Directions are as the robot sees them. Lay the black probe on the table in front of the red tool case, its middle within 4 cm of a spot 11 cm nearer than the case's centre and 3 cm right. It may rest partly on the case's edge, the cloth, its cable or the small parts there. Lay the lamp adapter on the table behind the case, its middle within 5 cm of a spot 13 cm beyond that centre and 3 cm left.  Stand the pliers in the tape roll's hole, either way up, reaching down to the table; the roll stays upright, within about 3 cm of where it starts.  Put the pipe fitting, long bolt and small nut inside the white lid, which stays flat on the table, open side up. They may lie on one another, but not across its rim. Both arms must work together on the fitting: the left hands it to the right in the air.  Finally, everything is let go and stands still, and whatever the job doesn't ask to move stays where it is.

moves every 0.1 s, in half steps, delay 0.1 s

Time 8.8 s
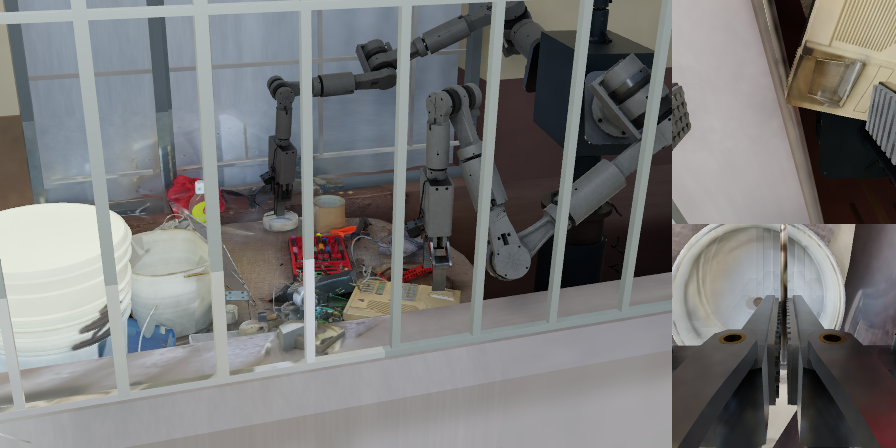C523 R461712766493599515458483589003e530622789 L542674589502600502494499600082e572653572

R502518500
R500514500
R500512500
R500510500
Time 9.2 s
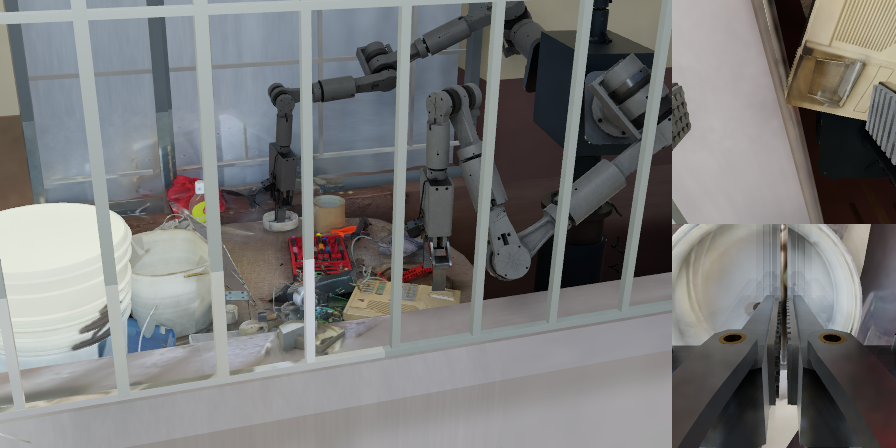C523 R461716767493599516458483589003e530622788 L542674589502600502494499600082e572653572

R500506500500500500515
R502502500500500500515
R502500500500500500513
hold
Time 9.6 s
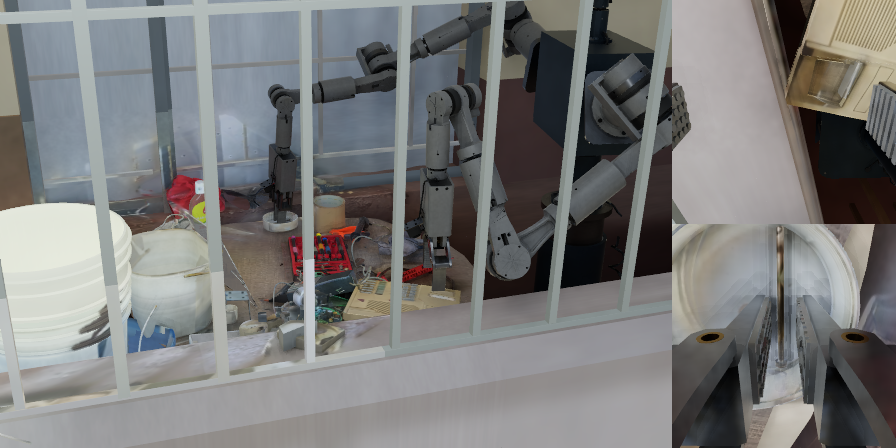C523 R460716766492599515458483589016e530623787 L542674589502600502494499600082e572653572

hold
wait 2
R500488500
R500476500
R498472502
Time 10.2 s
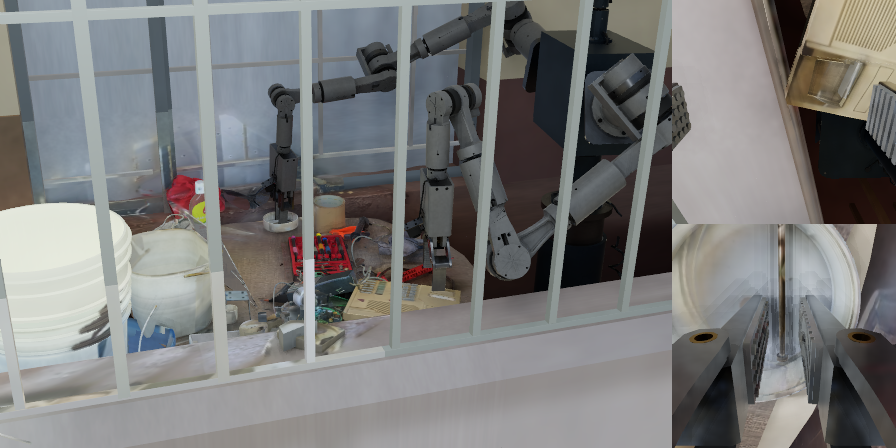C523 R461714766493599515458483589016e530623788 L542674589502600502494499600082e572653572

R498472502
R498472500
R498476500
R498478500500500500521
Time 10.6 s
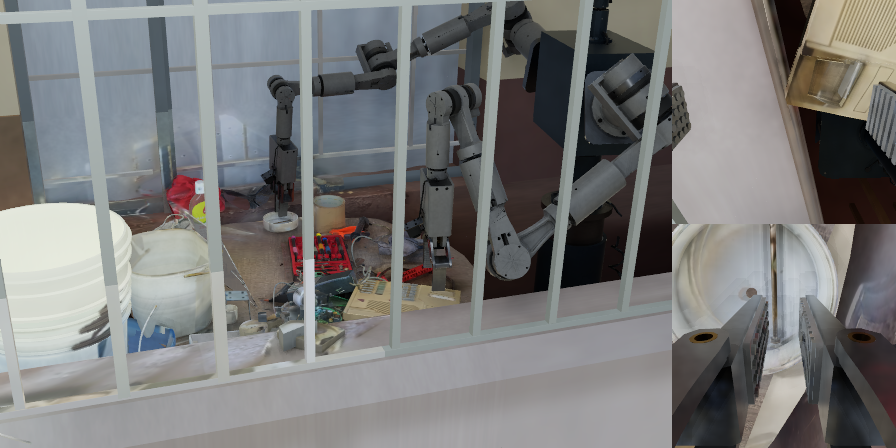C523 R461709766494599515458483589016e530622790 L542674589502600502494499600082e572653572

R498474500500500500521
R498470500500500502515
R500472500
R500472500
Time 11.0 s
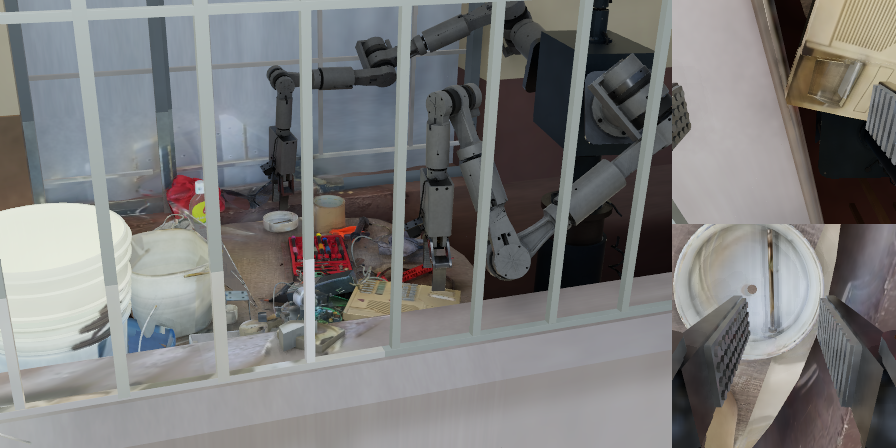C523 R461702766492599515458483589036e529620792 L542674589502600502494499600082e572653572

R498476500
R498488500
hold
hold
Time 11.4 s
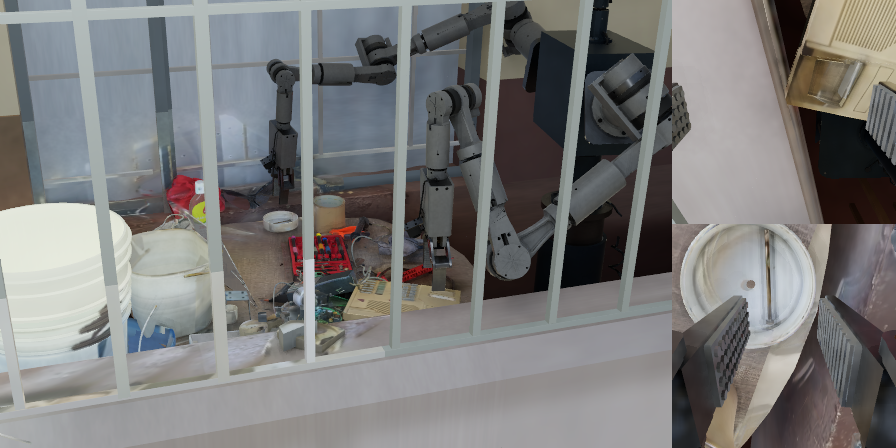C523 R461700766493599515458483589036e529620792 L542674589502600502494499600082e572653572

hold
R500500498e500498498
R503500488498504500500e500498494
R506498476498508502500e501498492
R507498460496510504500e501498490
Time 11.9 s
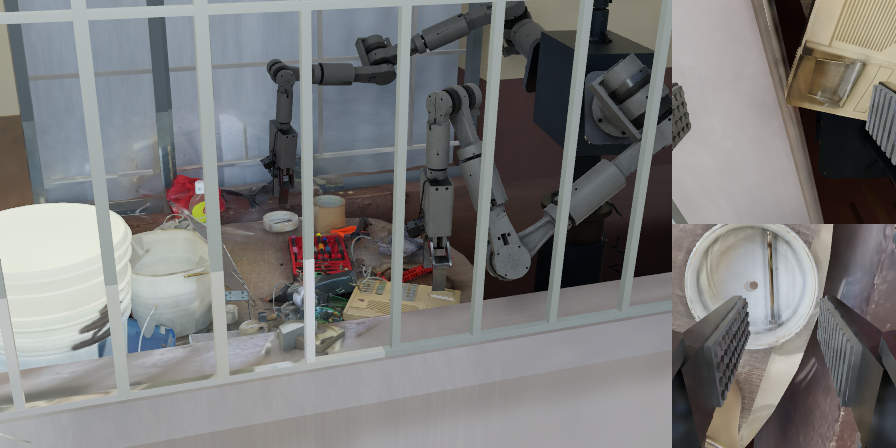C523 R462700764493599515462484591036e529619792 L542674589502600502494499600082e572653572

R512500453496514504500e501500488
R517500443496516506500e503500484
R523500434494518505500e503502484
R528500430492518503500e503500482
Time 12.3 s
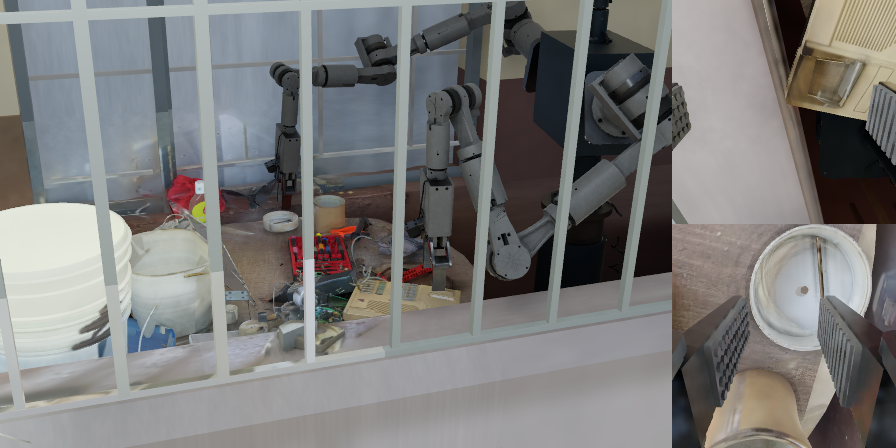C523 R466700752491599511475487596036e529619788 L542674589502600502494499600082e572653572

R532500424492520503500e504500480
R538500421492522503500e504500478
R547502419492524501500e504500478
R552504422492524501500e504498478
